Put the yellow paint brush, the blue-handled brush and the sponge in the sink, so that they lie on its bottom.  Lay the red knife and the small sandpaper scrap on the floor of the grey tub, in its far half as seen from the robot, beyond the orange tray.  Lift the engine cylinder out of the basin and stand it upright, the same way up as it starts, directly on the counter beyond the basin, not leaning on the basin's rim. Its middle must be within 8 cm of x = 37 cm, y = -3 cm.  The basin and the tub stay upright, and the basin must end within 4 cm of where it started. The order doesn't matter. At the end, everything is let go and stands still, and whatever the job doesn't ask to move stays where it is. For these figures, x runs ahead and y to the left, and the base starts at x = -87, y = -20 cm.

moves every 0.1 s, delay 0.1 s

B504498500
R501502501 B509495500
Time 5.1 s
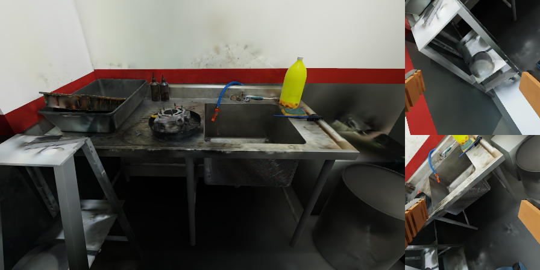C531 R624527304500555584575555463068 L378540281498577564573545449068 E500532

R500502501 B513493500
B516491500
R501502500 B516491500
R501502500 B516491501
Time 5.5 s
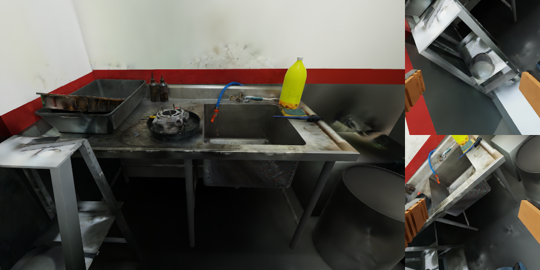C531 R625521307501555584575555463068 L378534285498577564573545449068 E500532

B516491501
B517491501
B517491500
B517491500
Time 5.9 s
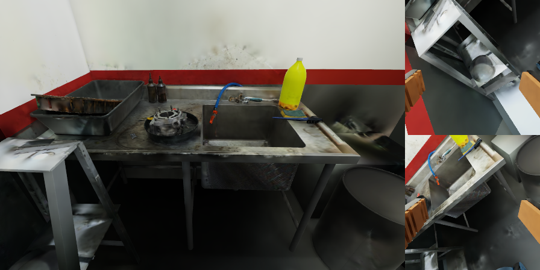C531 R626526306500555584575555464068 L380539281497577564574545449068 E500532

B516491501
B516491501
B516491501
B516491501
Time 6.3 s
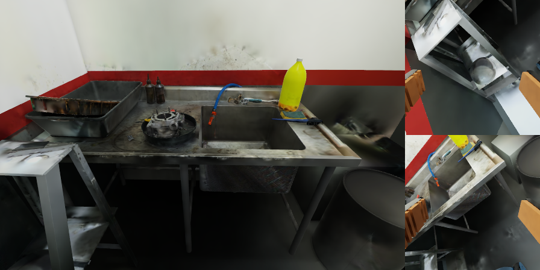C532 R625527306500555584575555464068 L379540281497577564574545449068 E500532

B517491500
B517491501
B517491501
B517491501
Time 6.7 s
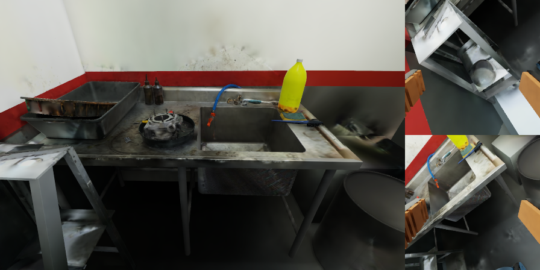C532 R625529308499555584575555464068 L379542282497577564574545450068 E500532

B516490501
B516490501
B516491500
B516491500
